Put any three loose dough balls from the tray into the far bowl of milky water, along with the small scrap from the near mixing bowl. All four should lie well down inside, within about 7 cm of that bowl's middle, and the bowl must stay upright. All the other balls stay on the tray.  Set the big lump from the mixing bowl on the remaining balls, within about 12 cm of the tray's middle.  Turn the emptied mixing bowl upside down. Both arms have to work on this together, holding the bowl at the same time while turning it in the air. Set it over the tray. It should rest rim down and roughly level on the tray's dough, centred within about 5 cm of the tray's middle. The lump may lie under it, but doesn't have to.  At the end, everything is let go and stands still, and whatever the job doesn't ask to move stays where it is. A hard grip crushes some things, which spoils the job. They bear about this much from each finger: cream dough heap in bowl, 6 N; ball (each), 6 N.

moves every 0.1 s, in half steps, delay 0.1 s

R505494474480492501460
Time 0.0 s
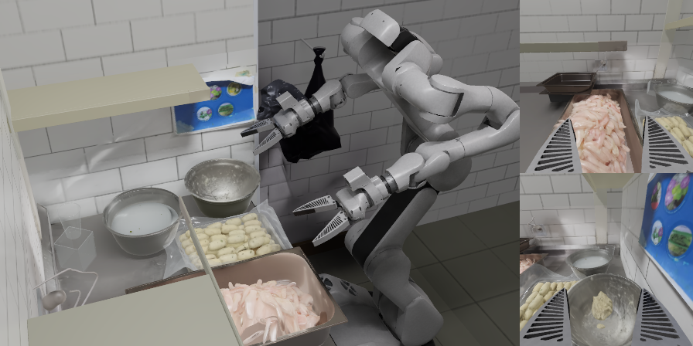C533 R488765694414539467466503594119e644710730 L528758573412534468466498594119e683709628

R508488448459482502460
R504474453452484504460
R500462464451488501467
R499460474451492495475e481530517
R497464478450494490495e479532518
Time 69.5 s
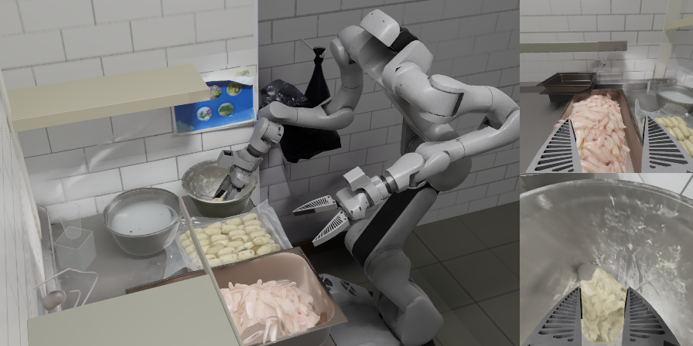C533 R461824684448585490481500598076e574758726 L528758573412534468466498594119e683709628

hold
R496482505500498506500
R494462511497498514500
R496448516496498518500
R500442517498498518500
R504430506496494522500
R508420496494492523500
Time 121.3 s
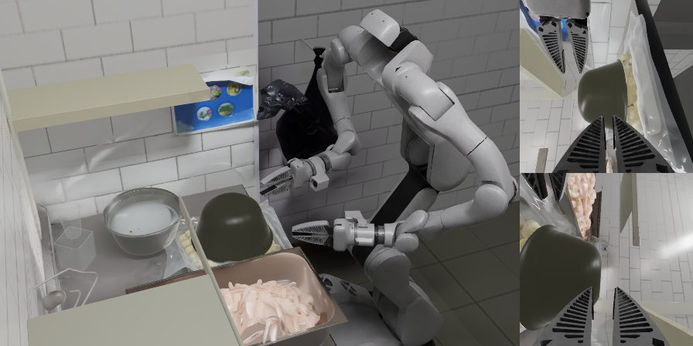C533 R501778648422494437509400499035e576738769 L525800620401505512505600502014e650733571

hold
hold
hold
hold
hold
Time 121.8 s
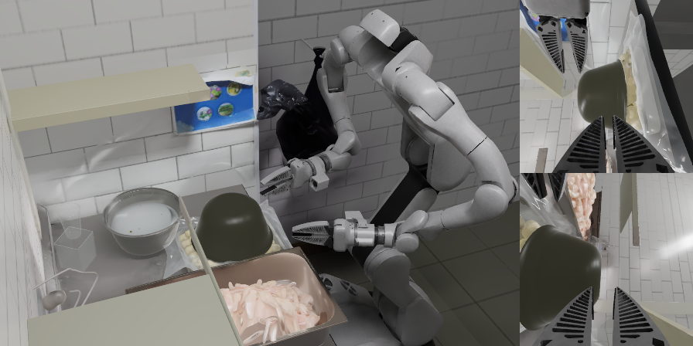C533 R501778648422494437509400499035e576738769 L525800620401505512505600502014e650733571

hold
hold
hold
hold
hold
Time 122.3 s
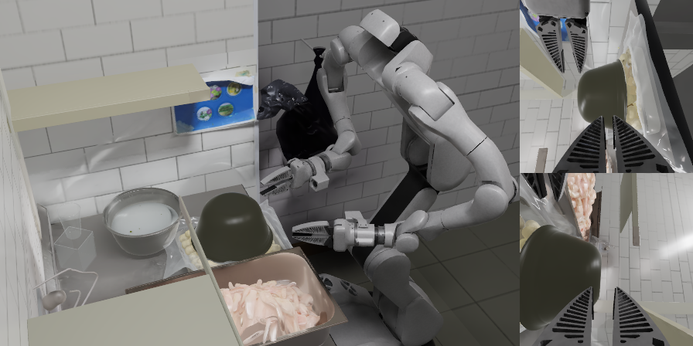C533 R501778648422494437509400499035e576738769 L525800620401505512505600502014e650733571

hold
hold
hold
hold
hold
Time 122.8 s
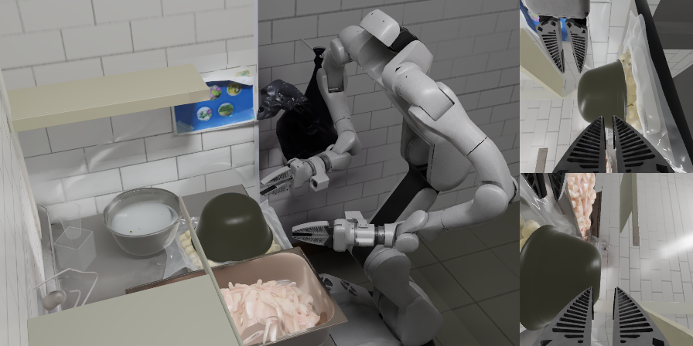C533 R501778648422494437509400499035e576738769 L525800620401505512505600502014e650733571

done
